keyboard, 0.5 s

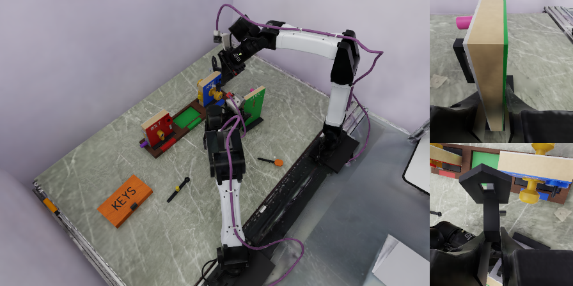R 36 735 759, -67 74 6, 48 37 79, 13. L 132 851 694, 76 4 65, 65 -5 -76, 20. Camera 939, 0 84 54, 100 0 0

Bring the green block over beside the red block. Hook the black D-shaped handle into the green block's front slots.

R> x13 L> a55 r11 s51 e2 j3 x20
